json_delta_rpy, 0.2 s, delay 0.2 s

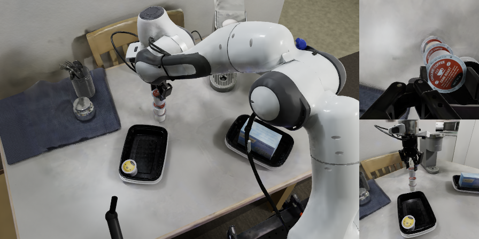R 685 128 160, -1 0 -100, -99 -17 1, 50. Camera -49 413 1159, 50 -25 -83, -45 -89 0

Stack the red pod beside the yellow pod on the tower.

{"arm": {"position": {"x": 0.3, "y": -0.1, "z": -0.4}, "grip": 0.11}}
